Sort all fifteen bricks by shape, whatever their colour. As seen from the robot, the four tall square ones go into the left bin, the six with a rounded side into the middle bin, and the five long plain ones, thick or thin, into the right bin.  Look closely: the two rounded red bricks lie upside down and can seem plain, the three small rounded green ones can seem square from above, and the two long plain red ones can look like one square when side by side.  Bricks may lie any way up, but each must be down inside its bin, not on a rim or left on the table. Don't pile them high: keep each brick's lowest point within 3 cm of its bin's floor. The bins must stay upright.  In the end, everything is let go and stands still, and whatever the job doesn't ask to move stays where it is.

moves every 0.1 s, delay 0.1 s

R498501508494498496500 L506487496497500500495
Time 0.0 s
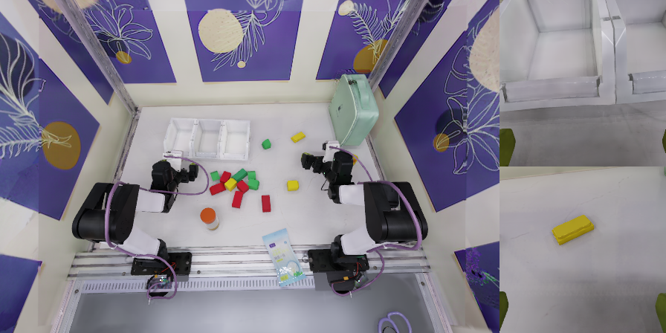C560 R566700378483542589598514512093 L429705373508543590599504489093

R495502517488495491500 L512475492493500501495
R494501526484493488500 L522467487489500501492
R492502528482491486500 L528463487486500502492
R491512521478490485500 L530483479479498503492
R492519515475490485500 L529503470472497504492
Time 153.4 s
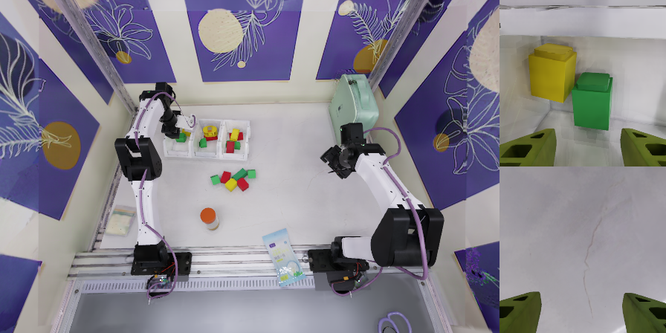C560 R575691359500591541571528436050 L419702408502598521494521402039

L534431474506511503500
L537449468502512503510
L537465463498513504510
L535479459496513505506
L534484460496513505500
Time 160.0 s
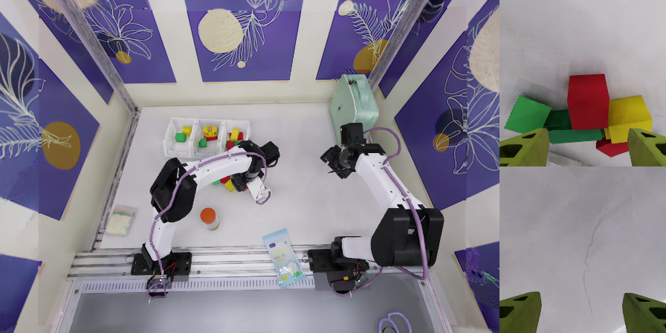C560 R575691359500591541571528436050 L492707347482597518421496439048

L497533511508498503500
L498525507504498503500
L496521504502499504500
L493521500500499506500
L493521500500499506500
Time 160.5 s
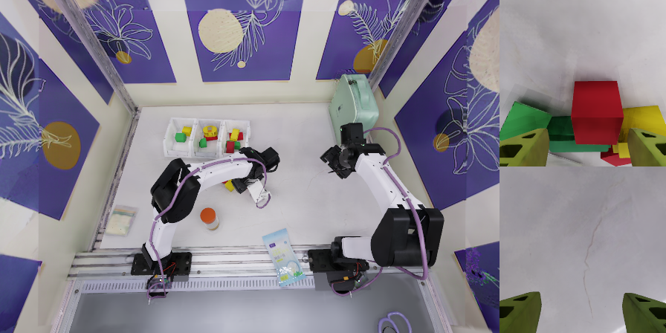C560 R575691359500591541571528436050 L492711349482595524422501438048

L493521500500499506500
L493520500500499506500
L493520500500499506500
L493520500500500506493
L494518500500500505493
L496511499500500503486
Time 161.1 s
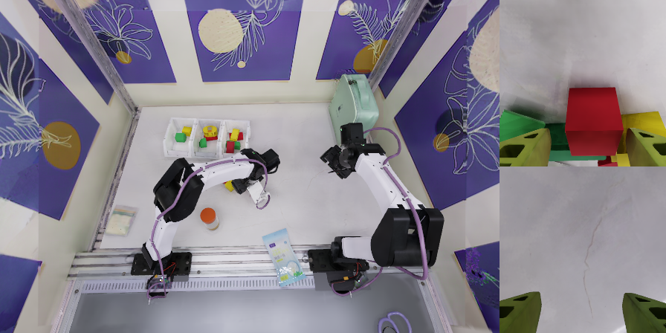C560 R575691359500591541571528436050 L490714349478595523422497437044

L500504500500500501486
L501500501501500500486
L501500500500500500486
L501500500500500500493
L500500500500500500493
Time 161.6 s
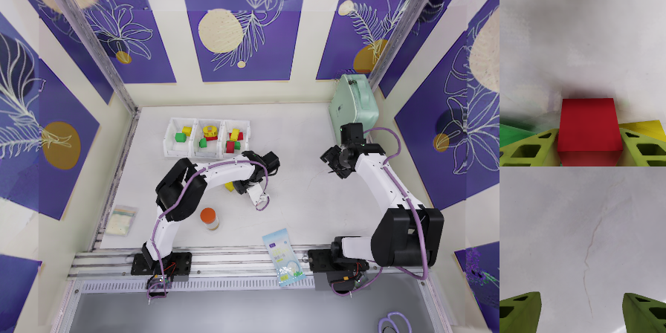C560 R575691359500591541571528436050 L490716349476594524422496437031

L500485500500500500493
L500471500
L500457500
L500445500
L496440499
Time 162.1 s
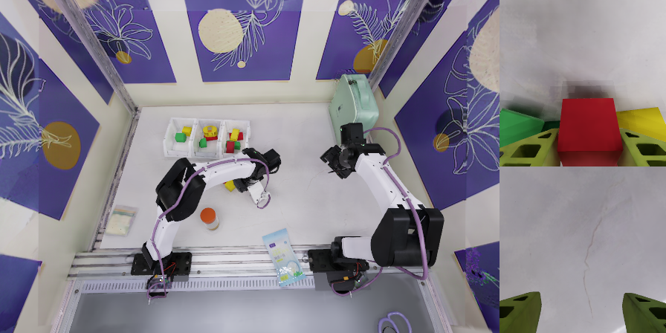C560 R575691359500591541571528436050 L491711350476594524422496437031

L491438498499499499490
L479443504500496497490
L469448511501493494490
L460455518501490491490
L458461523501489489490
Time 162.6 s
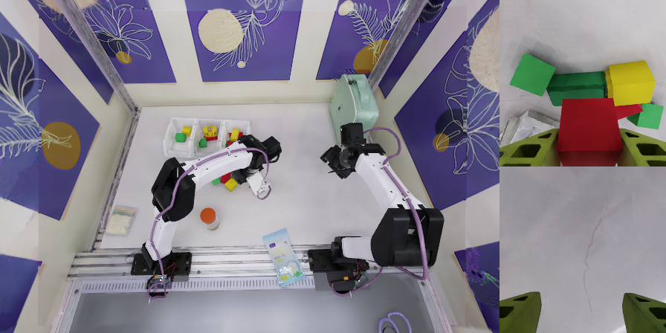C560 R575691359500591541571528436050 L488698353477594524425498434031

L459469522501490488490
L463475518500492488490
L468476519500493486490
L471474522501493485490
L471473524502492484490
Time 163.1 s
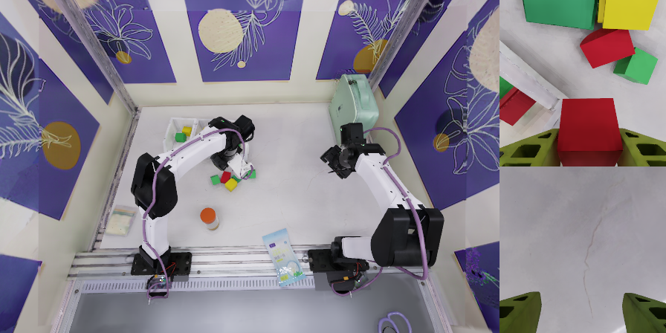C560 R575691359500591541571528436050 L471692363480596521438504421031

L472472524503492483490
L474469526504493483490
L475465527506493482490
L476462529507493482490
L476463529506493482490
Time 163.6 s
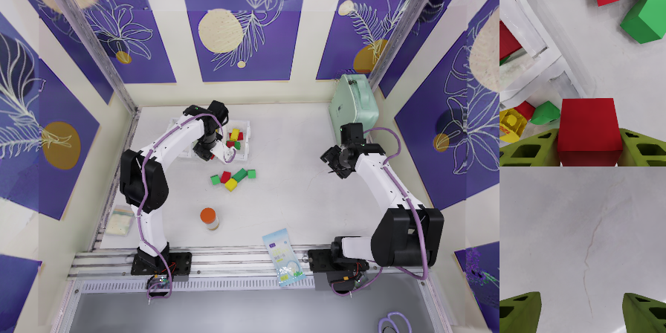C560 R575691359500591541571528436050 L456690373487598517453509412031

L476465529506493483490
L475471528504493484490
L474484524500493485490
L473495523498493485490
L473503521497493485490
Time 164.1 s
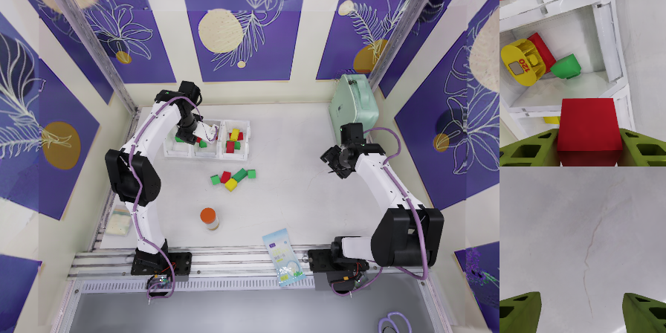C560 R575691359500591541571528436050 L443682386498597523470522407031

L473502521498493485490
L486497515499497488490
L488495514500498488490
L490495513500498488490
L489495513500497488490
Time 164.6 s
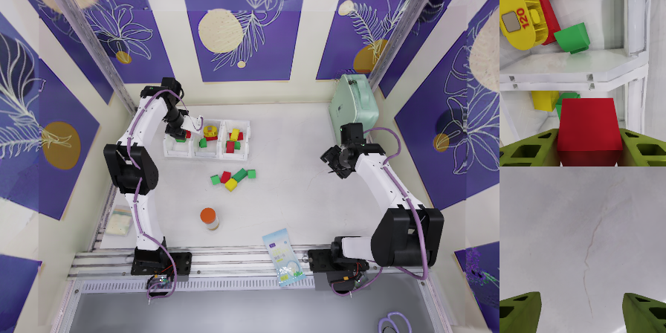C560 R575691359500591541571528436050 L432686393505598521483521404031

L490495509500498490490
L492495507499498491490
L496493506500499491490
L495493507500499491490
L494494504500499491490
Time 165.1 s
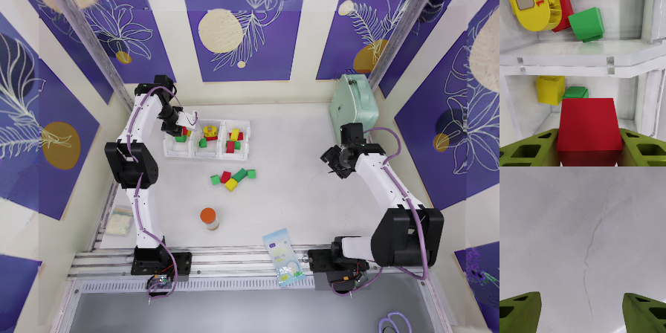C560 R575691359500591541571528436050 L428687398509597521489521403031

L494494504500499491490
L496494504500499492490
L497493505500499492490
L497493504500499492490
L498493501500499492490
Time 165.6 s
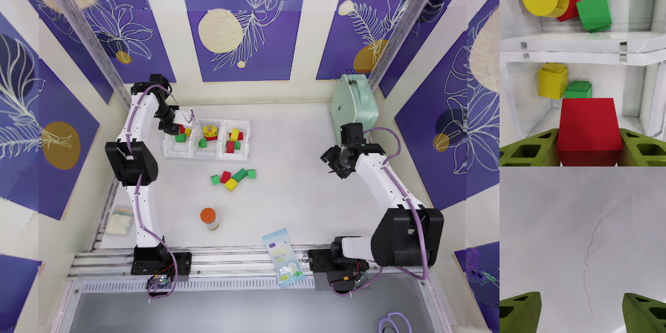C560 R575691359500591541571528436050 L425688400511597520493521403031

L500493499500500493490
L502492499501500493490
L503491500501500494490
L503492500501500494490
L503492500501500494490
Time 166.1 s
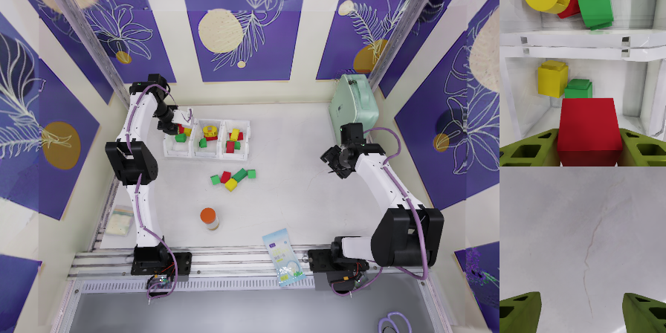C560 R575691359500591541571528436050 L424688401512597520494521402031

L502493500501500494490
L501495499501500496490
L501497499
L502497499
L501498499
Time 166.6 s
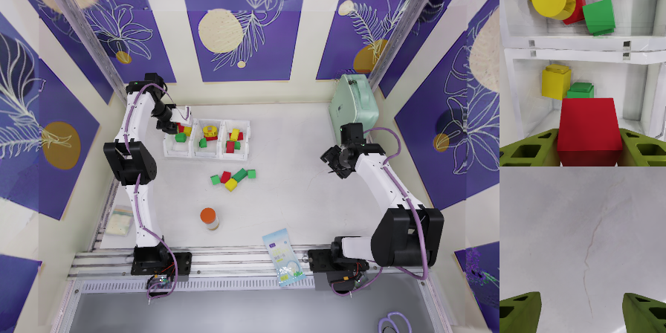C560 R575691359500591541571528436050 L424687401517596520495522402031

L500498499
L500498499
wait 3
L500498499
L500497500
L500496501
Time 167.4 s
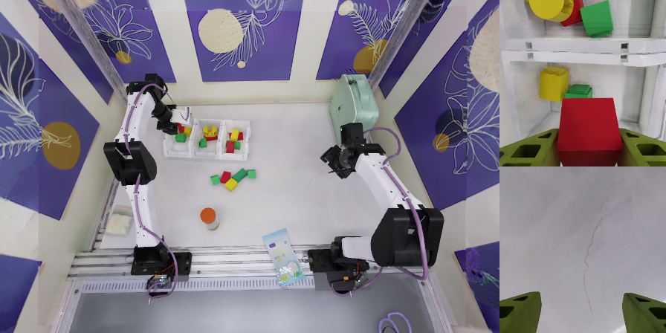C560 R575691359500591541571528436050 L424688400517597520495521402031

L500495501
L500496501
L500508500499500500490
L501520500497501501490
L501530500496501501490
L500535503496501501490
L499540505495501501490
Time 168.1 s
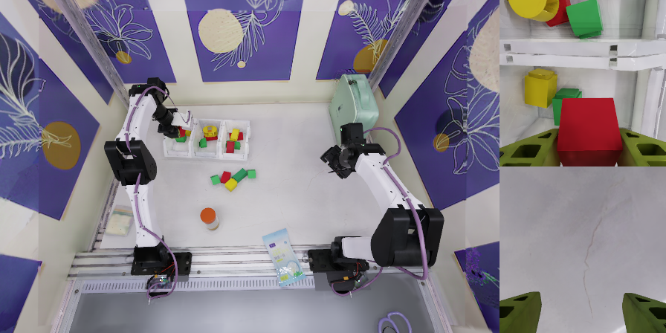C560 R575691359500591541571528436050 L424692398517597515495516401031

L499543506495501501490
L499552505493501501490
L499562502490501501490
L499557502491501501490
L499548501494501501490
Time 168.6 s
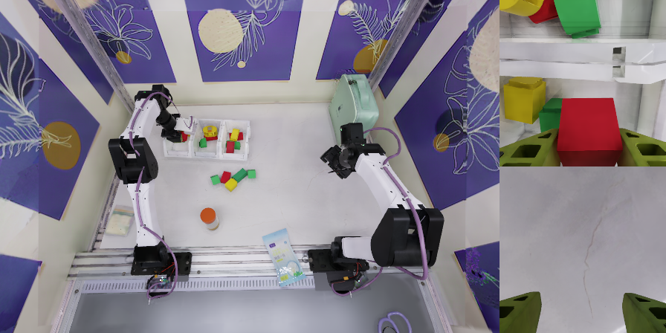C560 R575691359500591541571528436050 L424702399518598511495512401031

L499534501496501501490
L499526502497501501490
L499520503498501501514
L499520502497501501509
L499520501497501501505
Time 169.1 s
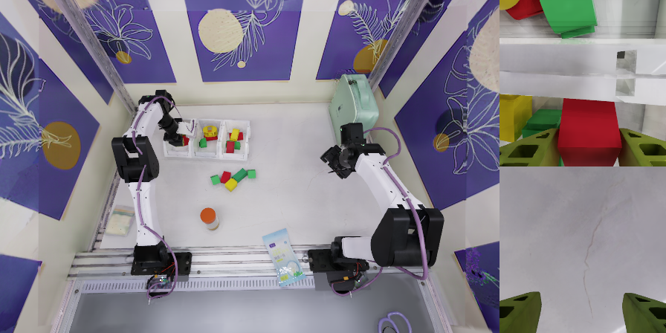C560 R575691359500591541571528436050 L424707399518598510495511401037

L499520501497501501500
L499518501497501501500
L499513500
L499505501
L499489501502500501500
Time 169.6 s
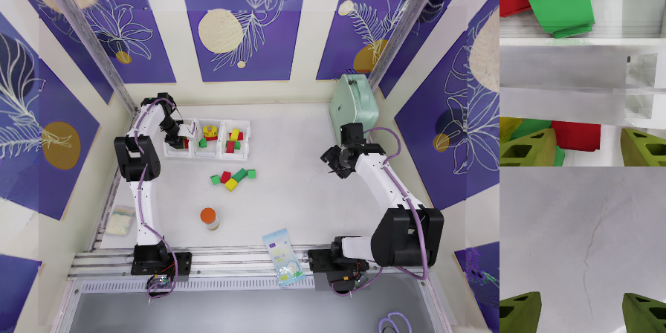C560 R575691359500591541571528436050 L424711399518598507495508400039

L500475501504500501500
L499461501506500501500
L499447501508500501500
L499435499510499501500
L500427496510499501500
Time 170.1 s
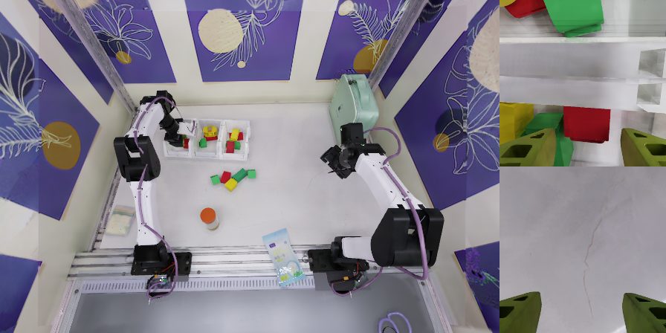C560 R575691359500591541571528436050 L424708401518598510495511401039

L500420494511498500500
L501418493512498500500
L511430484508494500500
L521442476504491499500
L532459470499487498500
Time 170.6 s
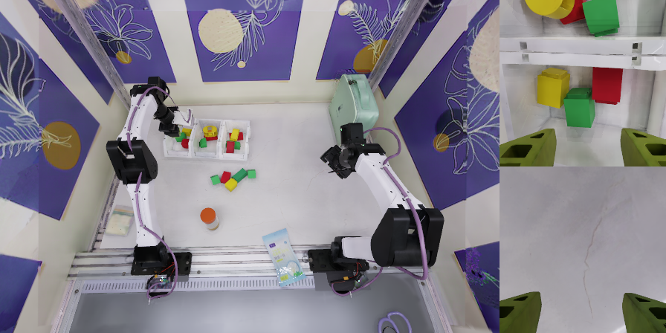C560 R575691359500591541571528436050 L425691402517596520496521402039

L538475465496485498500
L537488464493482498513
L534492467494481498513
L532490472497480499508
L531488474499479499500
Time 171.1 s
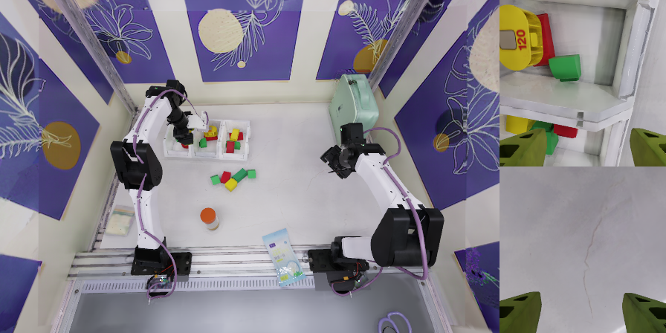C560 R575691359500591541571528436050 L440691390516598511508510401051

L532485477500479500500
L533485478501479500500
L532487478500479500500
L532489476499478500500
L531489476500478500500
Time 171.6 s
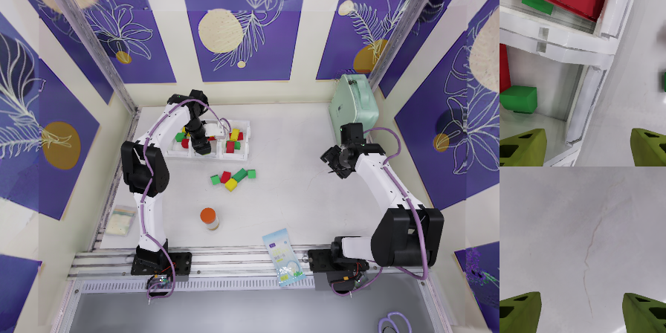C560 R575691359500591541571528436050 L455695381512599505525502403052

L531489476500478501500
L531490476500478501500
L531489477500478501500
L530493476499478502500
L529496475499479503500
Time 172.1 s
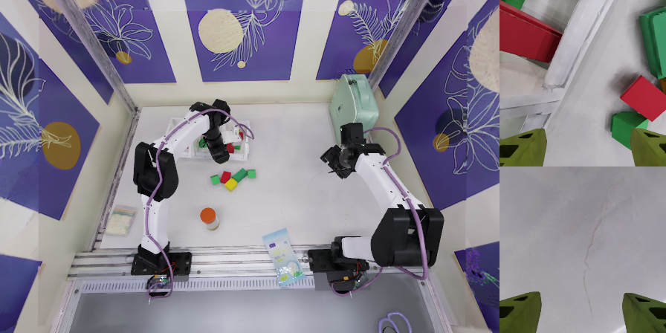C560 R575691359500591541571528436050 L470698372509600501543497410052

L517496482499483503500
L514500482498484503500
L511503483498484504500
L512505483497485504500
L509505485497488504500
